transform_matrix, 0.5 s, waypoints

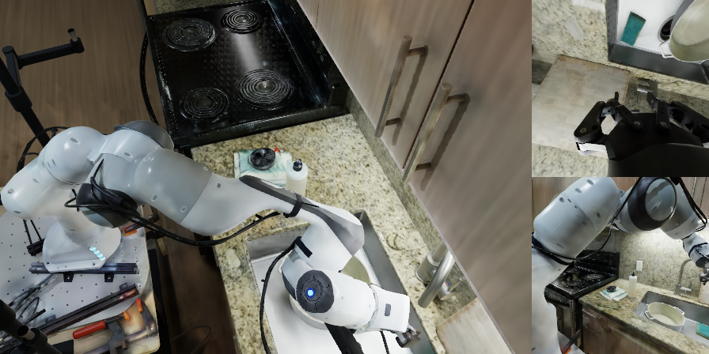R 689 -530 209, 65 -9 -75, -10 97 -20, 65. Camera 312 -738 1149, 17 57 -80, 96 -28 0
matrix: -0.751 -0.095 0.653 0.689 -0.203 0.975 -0.092 -0.530 -0.628 -0.201 -0.752 0.209; gripper: 0.065

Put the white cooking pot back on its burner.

matrix: -0.879 -0.008 0.477 0.650 -0.033 0.998 -0.044 -0.488 -0.476 -0.055 -0.878 0.149; gripper: 0.064
